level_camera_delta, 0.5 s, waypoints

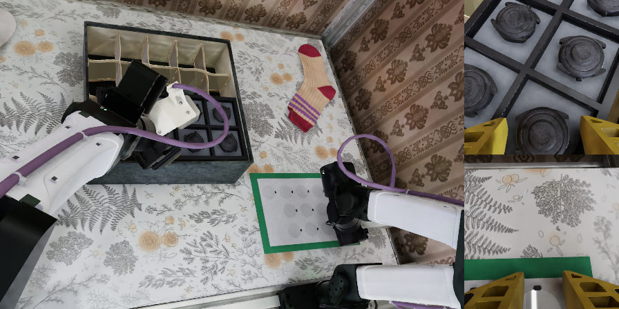R 595 705 259, 70 70 9, 16 -4 -99, 26. L 104 613 350, 50 75 42, 64 0 -76, 49. Camera 723, 33 82 46, 93 -38 0

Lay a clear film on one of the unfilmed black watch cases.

R497502505502500501474 L499502498499500501492
